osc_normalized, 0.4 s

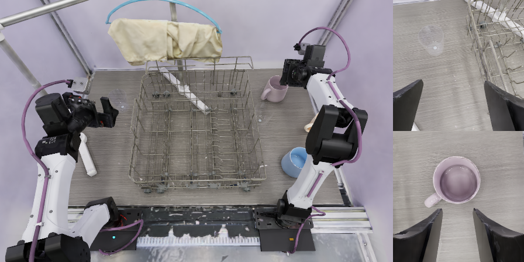R 525 -386 158, 75 -2 -67, -7 -100 -5, 45. L 323 319 254, 90 -19 -39, -19 -98 2, 89. Camera -112 -6 856, 50 1 -87, -1 -100 -1

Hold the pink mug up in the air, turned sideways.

[0.179, -0.102, -0.066, -0.061, 0.098, -0.064, 0.00, 0.000, 0.001, -0.006, -0.005, 0.005, -0.003, -1.00]
